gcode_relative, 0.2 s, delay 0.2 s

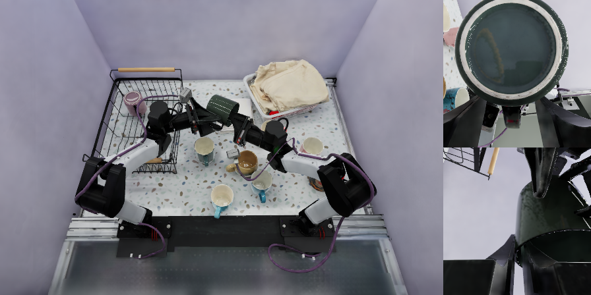R 348 -19 247, 49 87 -1, -32 19 93, 8. L 299 26 273, 29 -96 -2, -7 -4 100, 58. Camera -183 2 957, 49 1 -87, -1 -100 -1

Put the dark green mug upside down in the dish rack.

T1 G91 G1 X1.0 Y-1.9 Z1.1 A0.1 B-0.2 C0.1 S0.0
T2 G91 G1 X-0.4 Y-0.7 Z-0.4 A-0.1 B0.2 C-0.1 S0.0
